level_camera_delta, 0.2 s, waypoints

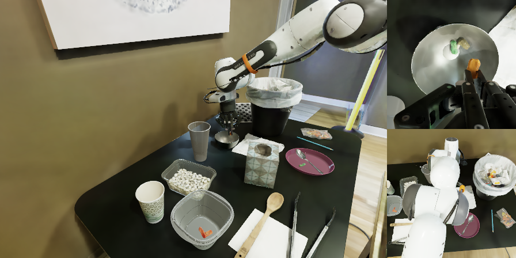R 165 474 846, 11 98 -15, 98 -13 -13, 10. Camera 562, -2 47 88, 100 4 0

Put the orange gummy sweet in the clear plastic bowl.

R494492501501502501490
